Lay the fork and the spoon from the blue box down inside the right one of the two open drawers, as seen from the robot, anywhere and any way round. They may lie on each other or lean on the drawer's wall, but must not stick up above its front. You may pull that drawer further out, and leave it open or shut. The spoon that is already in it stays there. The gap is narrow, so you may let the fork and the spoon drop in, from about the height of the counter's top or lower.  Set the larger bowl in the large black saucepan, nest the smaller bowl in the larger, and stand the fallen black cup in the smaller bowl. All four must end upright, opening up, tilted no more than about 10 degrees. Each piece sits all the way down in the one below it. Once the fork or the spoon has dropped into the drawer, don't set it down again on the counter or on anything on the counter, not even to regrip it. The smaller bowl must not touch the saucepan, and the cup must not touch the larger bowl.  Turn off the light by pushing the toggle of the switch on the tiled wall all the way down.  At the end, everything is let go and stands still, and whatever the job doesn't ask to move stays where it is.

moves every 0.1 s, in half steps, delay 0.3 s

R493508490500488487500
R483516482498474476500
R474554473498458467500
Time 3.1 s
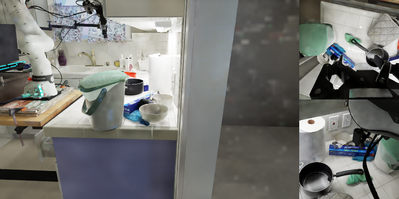C518 R434501539505598481485519597084e309429557

R461588466496450463500
R471628468495446473500
R486654474493446483500
R523662479488444491500
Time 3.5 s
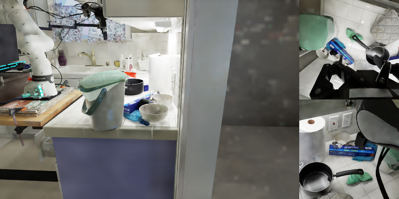C518 R435507536520596483473522594084e304430556

R559660479484442495500
R591650475482442501500
R613646468481442506500
R632640462478440505500
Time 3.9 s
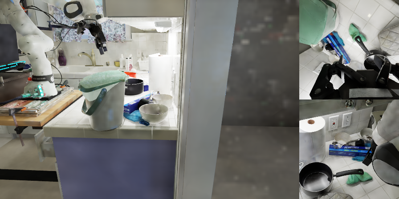C518 R435530532532593485452530582084e305431553

R647634456477438504500
R662622455475438504490
R675610457473440505490
R687590455473440505476
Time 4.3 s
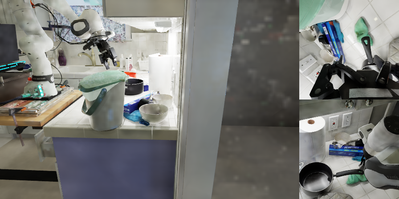C518 R448550528536593487430536562084e330429550

R696574455473440505484
R686550440479444503471
R672530422482448501482
R635516422488458502478
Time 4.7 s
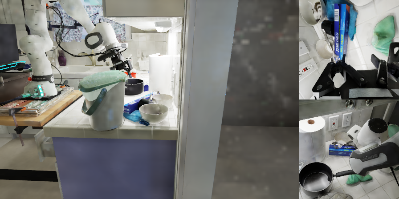C518 R467563524536592487416539537066e355435550

R606506431493466504485
R569502460497478504495
R543498483499488503500
R524498498501494502500
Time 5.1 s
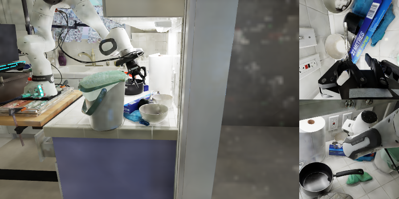C518 R491568512539591487409541509035e373446544

R515498506
R509498504
R508498502
R508498498
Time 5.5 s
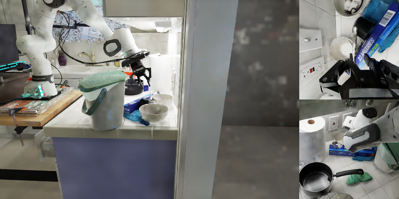C518 R495568510540591488409541505035e376449541

R505500497
R503502496
hold
hold
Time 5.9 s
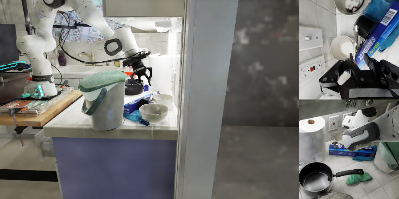C518 R496568510539591489408540504035e376449541

hold
hold
hold
hold
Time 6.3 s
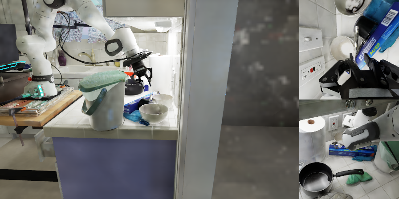C518 R496568510539591489408540504035e377450540

hold
R508516477507500508500
R519536455513502516500
R527550442515502519500
R536560437514504517500
R538566457510502515500
R536568478507500512500
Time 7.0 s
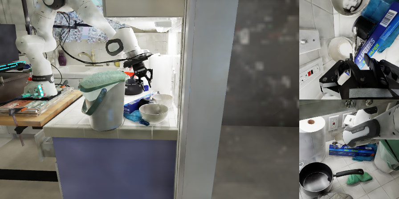C518 R496571506533594493406533507035e379453537

R529550495504500507500
R524530503
R515512503
R509500500
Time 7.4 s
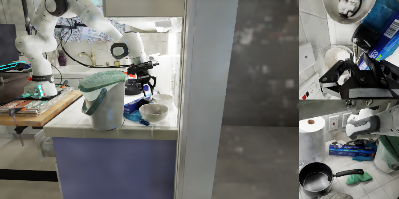C518 R499580501526596498404526509035e384460532

R504498500498500501465
R503498501498500501465
R500502500498500501467
R500502500498500501478
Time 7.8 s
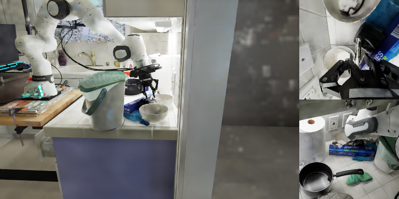C518 R501581501526597498404526509032e386463531

R493476513498500496483
R487448526497500490484
R481434540495500487484
R470426553496502484490
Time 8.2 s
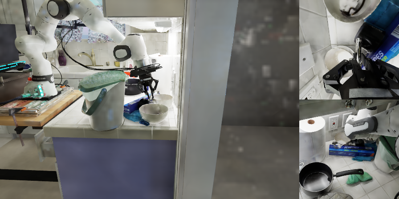C518 R501581501526597498404526509016e385462532

R467444543496504489490
R466462530498504492490
R471478514497504495490
R476488502497506495490
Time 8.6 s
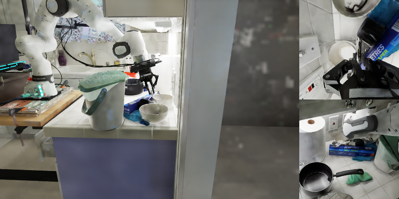C518 R502573507531595497405531507016e383458534

R481492499498506496490
R483492498498506496490
R483492498
R487492498
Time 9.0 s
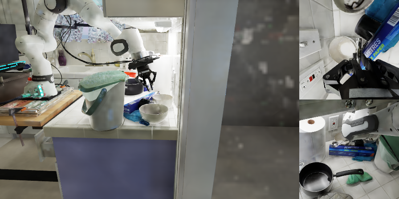C518 R500572509532595497406532507016e380455536

R490496499
R496498500
hold
R504502500
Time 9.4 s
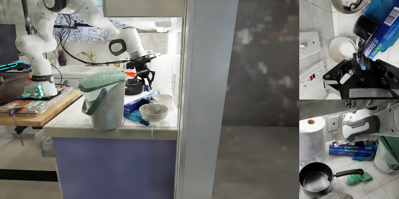C518 R498570508533594496406533509016e379453536

R504504500
R504504500
R504502500
R506502499
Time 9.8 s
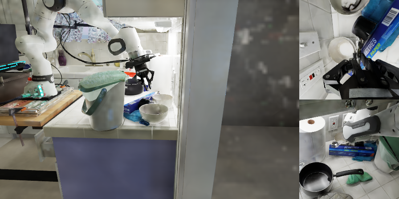C518 R498570508533594496406533509016e379453536

R505502497
R505502497
R505502497
R506502499
R504502500
R478504519496496502490
R452506537493494504490
R405506561491496505490
R364500576489498506490
R327474563496506502490
R304448541504514498490
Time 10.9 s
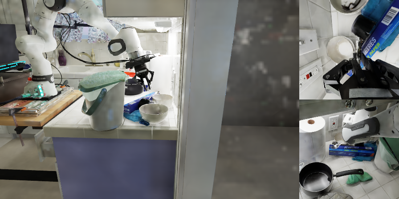C518 R495572512532595493405532506016e377451538

R291430500510520501490
R284424472513524507490
R283428461514524513490
R283434466513518520490
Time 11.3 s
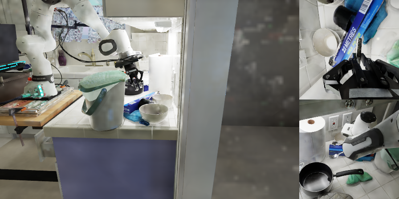C518 R478572519530595492405531508016e368443543

R285446481513510525490
R286456491512504526490
R288478488509498525490
R292498481506494524490
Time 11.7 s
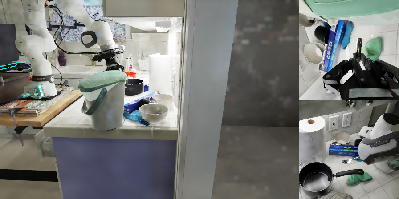C518 R448562510522597493406523524016e346432547

R302524462505490522490
R312542448504486520490
R319556439505484522490
R323564439506482524490
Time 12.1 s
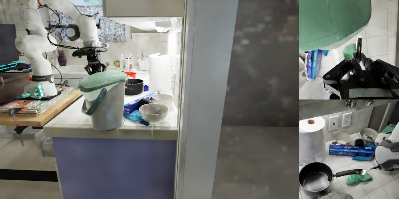C518 R421561505510599496404510526016e331428550

R329570445506480528490
R333574452507478530490
R355588456509478529490
R374600457511478528490
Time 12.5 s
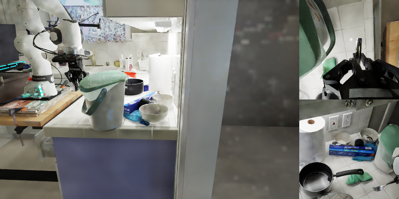C518 R396570494499600497402499520016e327428549

R413596461511482519490
R446590463507486512490
R473580471506490506490
R487572480504492503490
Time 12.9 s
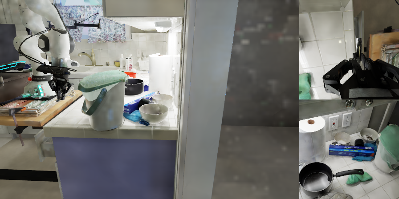C518 R376582487485599500402485512016e332430542

R492550489503492501490
R492530493503494501490
R493514495
R494504497
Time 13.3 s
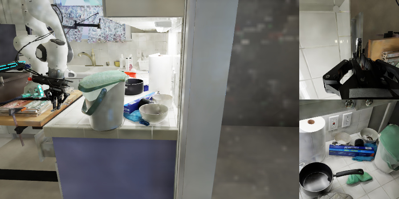C518 R373593484483598500402483510016e342433535

R493502499
R491502500
R492502502
R495502503
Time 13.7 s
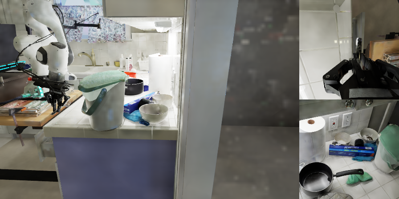C518 R373594483482598500402482509016e344434532

R498502505
R499502507
R502500508
R502500508
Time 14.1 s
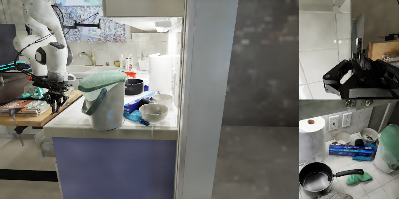C518 R372594483482598501402482508016e344434532

R501500506
R502498504
hold
hold
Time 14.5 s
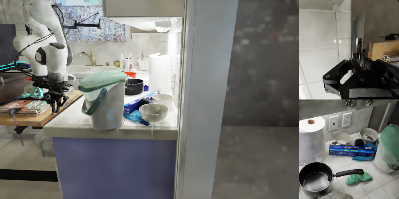C518 R372595483482598501402482507016e344434532

hold
R500498500500500500514
R500496500500500500512
R503466505500500500512
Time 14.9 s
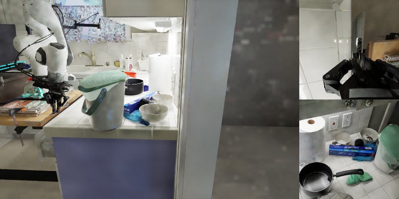C518 R372595484482598501402482508016e344434532

R507436512
R538404532493504492500
R567382552488508486500
R603388567479514475500
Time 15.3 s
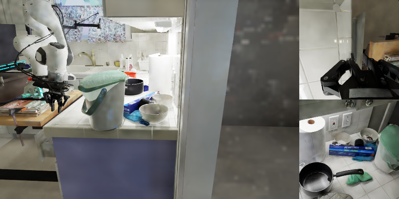C518 R373593483483599501402483508028e342433535

R626402577473520467500
R638422582470524462500
R642440580467524461500
R640452585472524465500
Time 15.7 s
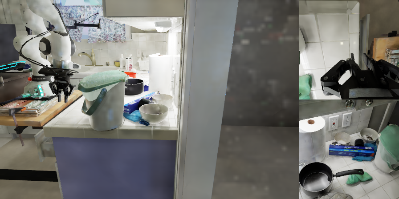C518 R388578489494600493401495512028e332429545

R639460588476524468500
R646474575481524469500
R655484559486526471500
R669500542494524472500
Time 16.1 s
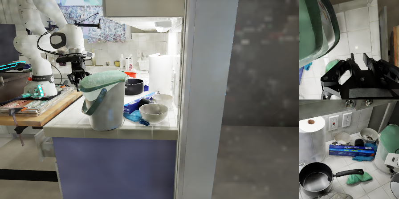C518 R410569502512597477404517521028e329428553

R681516536502522474500
R690530535510518476500
R695538535515516481500
R696544539518514483500
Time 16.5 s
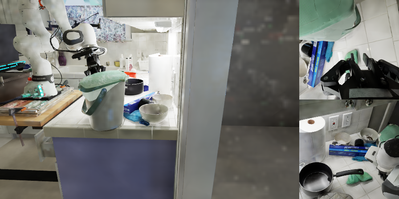C518 R431564511523592467410533528028e336429552

R697546543519512485500
R695554544527512492508
R693562545535512497508
R691560546542510502515
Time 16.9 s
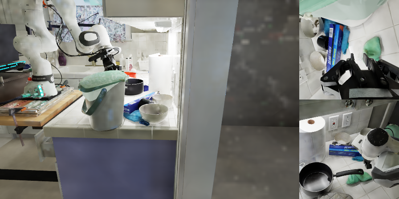C518 R457566517532591473415540536028e351435542

R693558545548504504508
R681544540549500507514
R671534534552496508507
R641530525545498507509
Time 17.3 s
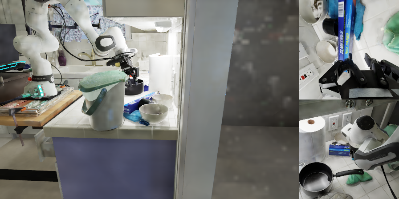C518 R482570525533594489418534547045e366445531

R616530521538498507500
R577532515524500507500
R545532516515500508500
R522528515508498507500
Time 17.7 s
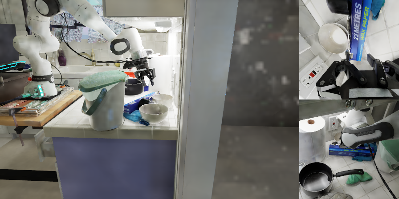C518 R503570528532594510418522552055e376458521

R510524515504498507500
R505522513502498508500
R502520512502498508500
R503518510501498506500
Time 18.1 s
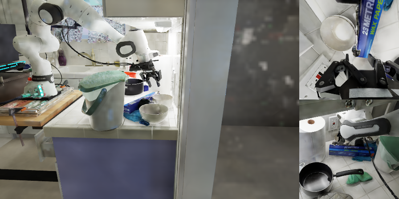C518 R508572528532593515418520553056e380465517

R505516509
R505510504
R503506501
R500500496
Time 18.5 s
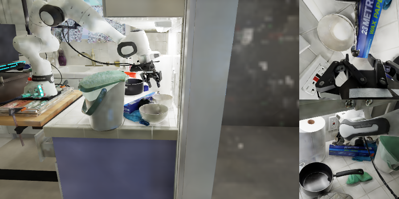C518 R508574530529594517417516553056e381466517

R499498494
R496498493
R497500495
R496500497
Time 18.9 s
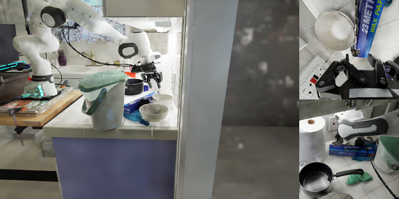C518 R509575530529594517417516553056e382468517

R497498499
R497496499
R497496499
R496496497
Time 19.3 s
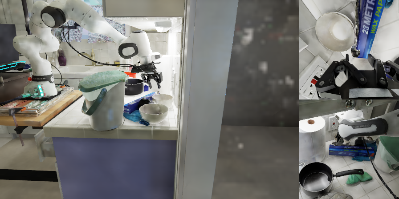C518 R508575530529594517416516553056e382468517

R496496497
R496498497
hold
R496500502
R496502502
R496502502
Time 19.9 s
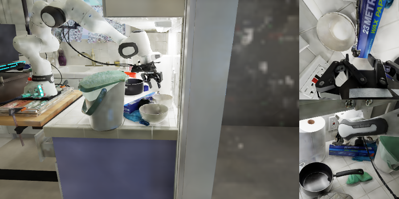C518 R509574529529594516417516553056e382467517

R496502500
R496502500
hold
hold
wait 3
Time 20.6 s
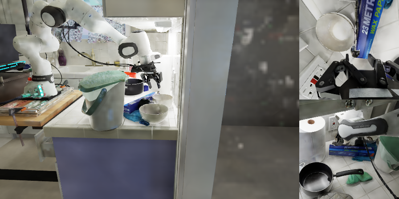C518 R508575530528594516416516552056e381467517

R510508506510500506500
R519518510517498514500
R528526514522498515500
R541532521526496513500
R543538524524494510500
R541544525520494507500
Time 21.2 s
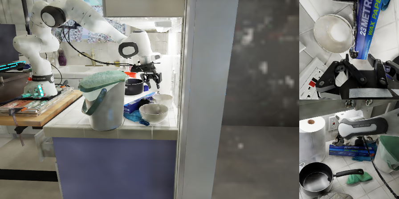C518 R507575529523596518416511553056e383469517

R537544526516496505500
R533542523515496503500
R528530519513498502500
R525518512512498500500
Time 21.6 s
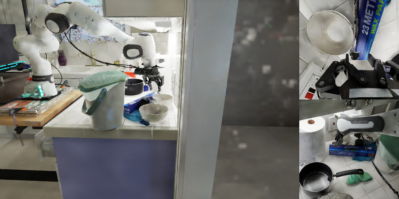C518 R509580531518595524415503552056e386475517

R520510507509498500500
R517506507509498500500
R515504508509498500460
R515506508509498500460
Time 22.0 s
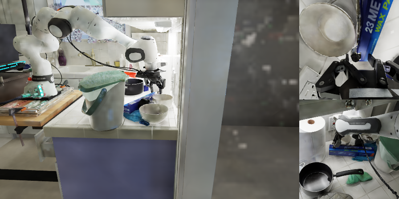C518 R511583533517595526415501552056e388479517

R515506508506498499460
R514504504504500500460
R509492504504500498467
R504480503502500499467
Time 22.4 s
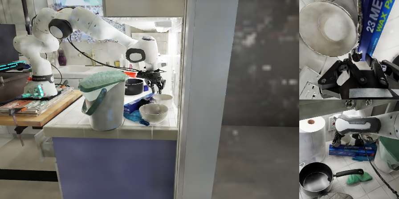C518 R512584533517595528414500551033e389480517

R498470501499500498467
R496464500
R485456497493504492490
R472450495490508485490
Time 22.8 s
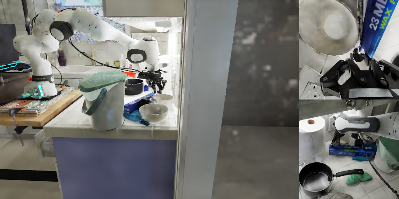C518 R513583534517594530414500551033e389482517

R464450492485510481490
R450454491484512479490
R446468493485512485490
R448480492487510493490
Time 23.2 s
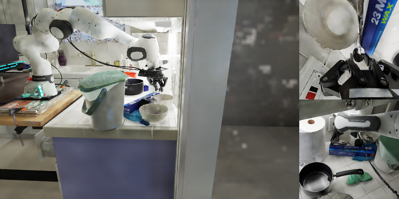C518 R515578535524593528415506552033e388478517

R454488491489508497490
R464492488490506499490
R469494485490506499490
R474494485492506498490
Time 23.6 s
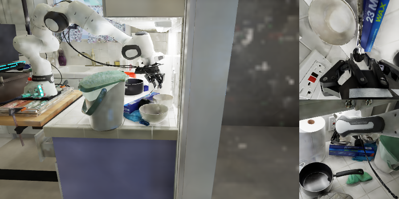C518 R513575535529592525416512553033e384472517

R472498490494504501490
R472504499
R475510509
R484512513
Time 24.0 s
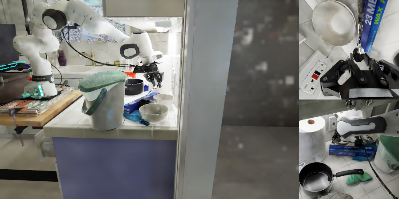C518 R512573533532592522418515555033e382469517

R492512511
R500508504
R505504502
R509500500
